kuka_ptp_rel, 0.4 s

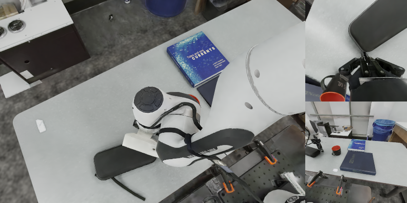R joints 1 30 22 -130 -29 156 96, 469 231 28, 0 -1 -100, 76 65 0, 6. Camera 314 316 768, 33 -20 -92, -52 -85 0

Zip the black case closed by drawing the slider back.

PTP_REL {A1 -1.14, A2 2.14, A3 2.52, A4 3.01, A5 -2.55, A6 -2.31, A7 -10.51}
GRIP(0.4)
